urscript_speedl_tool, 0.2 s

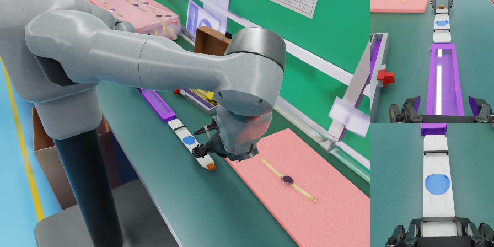R 52 774 746, -32 77 56, 87 0 50, 47. L -153 754 1094, 43 55 -72, -86 0 -51, 74. Camera 793, 0 66 76, 100 0 0

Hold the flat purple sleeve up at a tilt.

speedl(in_tool([0.000, 0.000, 0.000, 0.00, 0.00, 0.00]), a=5) # right
rq_move(160) # right
speedl(in_tool([-0.003, 0.002, 0.097, -0.01, 0.01, 0.00]), a=5) # left
rq_move(43) # left
